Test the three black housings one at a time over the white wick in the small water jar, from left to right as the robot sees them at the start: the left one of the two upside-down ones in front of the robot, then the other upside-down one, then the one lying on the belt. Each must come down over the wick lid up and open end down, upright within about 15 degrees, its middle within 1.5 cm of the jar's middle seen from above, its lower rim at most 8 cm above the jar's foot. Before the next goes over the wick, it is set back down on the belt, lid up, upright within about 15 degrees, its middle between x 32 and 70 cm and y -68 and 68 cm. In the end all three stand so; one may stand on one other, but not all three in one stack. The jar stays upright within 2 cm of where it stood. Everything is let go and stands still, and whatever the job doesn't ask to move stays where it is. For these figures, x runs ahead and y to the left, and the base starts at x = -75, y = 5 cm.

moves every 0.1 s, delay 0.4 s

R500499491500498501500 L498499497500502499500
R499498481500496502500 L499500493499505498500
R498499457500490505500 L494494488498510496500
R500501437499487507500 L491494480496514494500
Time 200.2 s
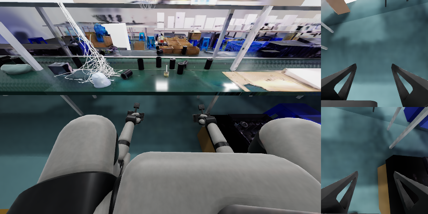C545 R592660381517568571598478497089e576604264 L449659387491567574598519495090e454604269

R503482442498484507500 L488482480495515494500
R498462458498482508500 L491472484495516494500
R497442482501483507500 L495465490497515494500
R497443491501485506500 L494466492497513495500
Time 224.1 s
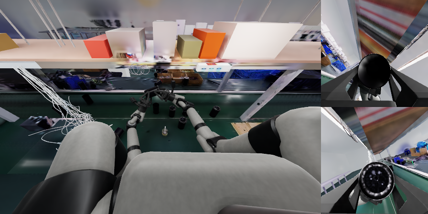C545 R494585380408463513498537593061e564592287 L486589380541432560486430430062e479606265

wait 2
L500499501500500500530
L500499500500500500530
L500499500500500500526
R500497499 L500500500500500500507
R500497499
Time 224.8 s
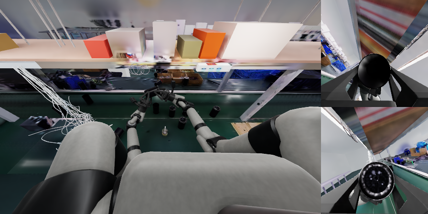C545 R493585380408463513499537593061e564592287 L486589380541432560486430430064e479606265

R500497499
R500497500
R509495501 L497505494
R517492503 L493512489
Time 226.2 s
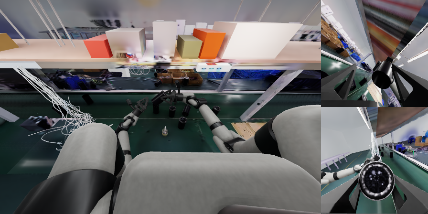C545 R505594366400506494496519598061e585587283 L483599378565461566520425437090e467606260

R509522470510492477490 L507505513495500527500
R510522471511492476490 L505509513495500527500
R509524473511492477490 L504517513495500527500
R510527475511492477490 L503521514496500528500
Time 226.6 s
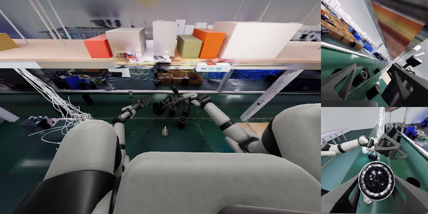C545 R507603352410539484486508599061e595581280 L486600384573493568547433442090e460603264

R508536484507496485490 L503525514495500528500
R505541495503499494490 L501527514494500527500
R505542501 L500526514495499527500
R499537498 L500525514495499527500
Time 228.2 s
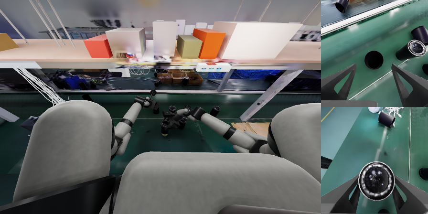C545 R511634340431570482475500597061e598581277 L492636398537570561586499449090e455588287

hold
hold
hold
hold
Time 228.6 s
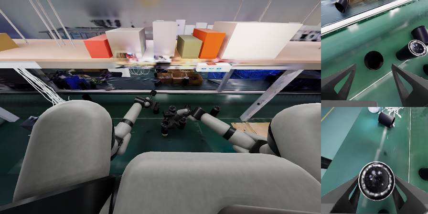C545 R511634340431570482475500597061e598581277 L492636398537570561586499449090e455588287

R500493500
R500486500
R500471500
R503459501
R509454505500503499490
R516455509500506498490
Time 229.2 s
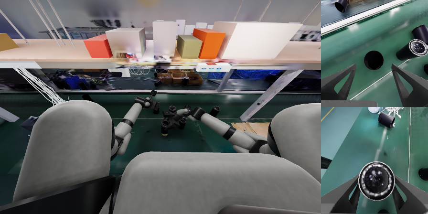C545 R510633340431570482475499597061e599580277 L492636398536570561586500449090e455588287

R532475518499515498490
R544491527499523499490
R553505530498528499490
R551508526497528499490
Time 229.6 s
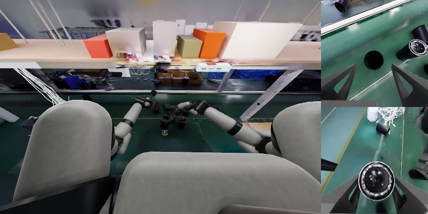C545 R513614343429570488482498598061e604576276 L492636398536570561586500449090e455588287

R548503527498527499490
R548502529499527499490
R549501529499527500490
R548503528499527500490e500505493
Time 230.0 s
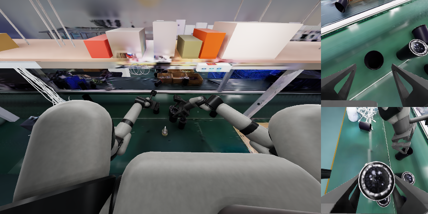C545 R530614355429570512516499599061e608574272 L492636398536570561586500449090e455588287

R546503528499527500490e496507498
R547501530499527500490
R548500531499527501490
R546500530499527501490
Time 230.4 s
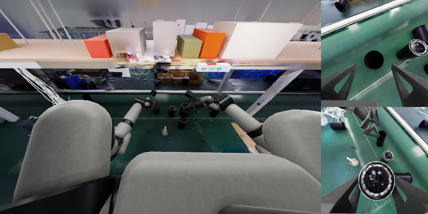C545 R553614369442570541556498583061e608578268 L492636398536570561586500449090e455588287

R545500530499527501490
R545499531499527502490
R546496533500527501490
R546495533501527500490
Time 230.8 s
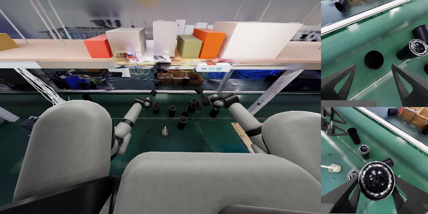C545 R573615381462570560584498554061e603583270 L492636398536570561586500449090e455588287

R543500532501526501490
R542505531500525501490
R525524520500515501490
R507538511501505501490
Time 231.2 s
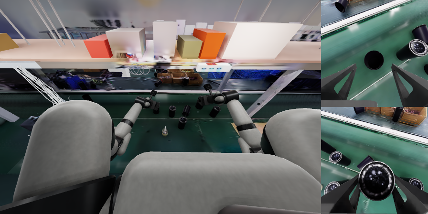C545 R591616392485570569597499523061e595586277 L492636398536570561586500449090e455588287

R499548501
R498552497
R498540499
R498531501
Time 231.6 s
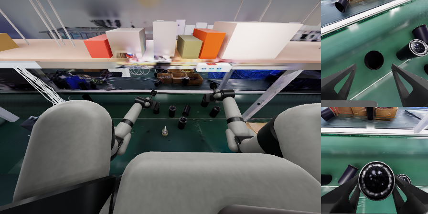C545 R603627401501570572600499499061e586586285 L492636398536570561586500449090e455588287

R497521503
R496516504
R496509503
R497502504
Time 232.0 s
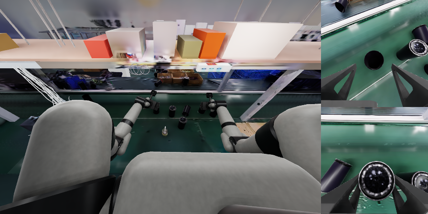C545 R604646399503571571600499498061e583587286 L492636398536570561586500449090e455588287

R497502501
R498502500
R498501499
R498501499
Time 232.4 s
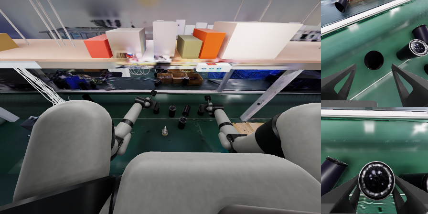C545 R603649400502570571600498498061e582586288 L492636398536570561586500449090e455588287

R498501499
R498501499
R498501499
R498501499
hold
R499501499500500501530
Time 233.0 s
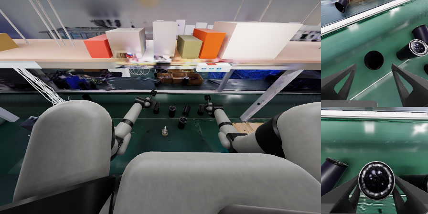C545 R603649401502570571600499499061e582586288 L492636398536570561586500449090e455588287

R499501499500500500530
R500500499500500500527
R501496502501501500508
R501496502
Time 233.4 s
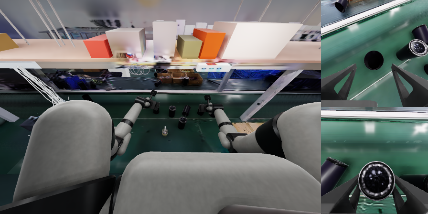C545 R603650400501570571600499499073e582586288 L492636398536570561586500449090e455588287

R502496502
R501496502
R501490499 L502504502
R501483495 L503508505
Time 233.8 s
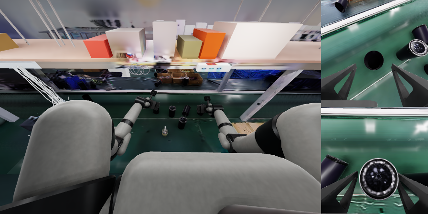C545 R602651400501570571600500499089e582587287 L492636398536570561586500449090e456588287

R504475488 L506514510
R507473482 L509516515
R506476481 L511514514
R507478483 L511511512
R507486487 L508505510
R506492491 L505501507
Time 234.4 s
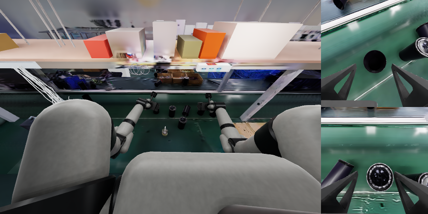C545 R601639398499569573600501500089e584589283 L493644401535571561587501450090e459587290

R505499494 L503498504500501498460
R505502495 L501497503500500499460
R505502496 L500496502500500499460
R505502497 L501497501500501499460
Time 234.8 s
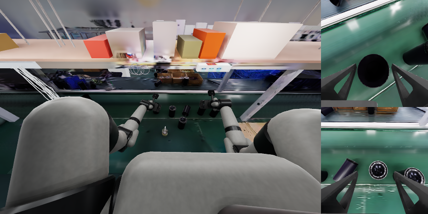C545 R601632394500569572600501500089e586591278 L496648404535571561586501450090e464585294

R505501497 L501497501500501499460
R504501497 L501496501500500499460
R503501498 L500497501
L500498501
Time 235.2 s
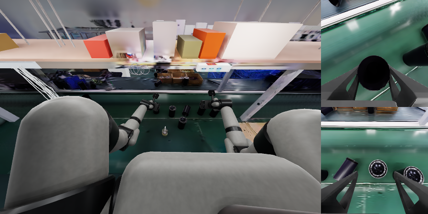C545 R601632394500569572600501500089e586592277 L496648405536571561586500450061e465584294

hold
L501497501
L501498501
hold
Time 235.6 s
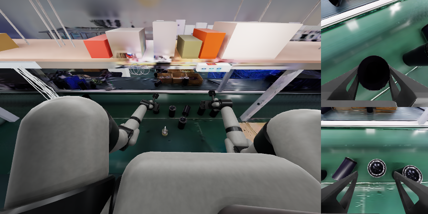C545 R602632393501570572600500499089e586592277 L496648405536571561586500450061e465584294

L501498500
hold
hold
R494496498501497502500 L500491499501501497490
R487493496502495504500 L500481499501501494490
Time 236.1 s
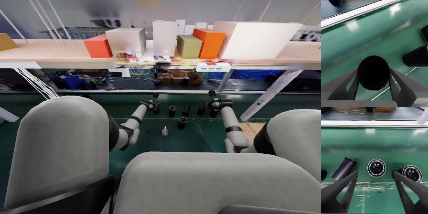C545 R602632393501570572600500499089e587592277 L496648405536570561586500450061e464584294

R472486491505490510500 L499462498503500485490
R459482487507485514500 L496449496504499479490
R454480484508483516500 L493458486504500476490
R453480483508483516500 L494474477504500474490
R453477484509483516500 L494486470503500474490
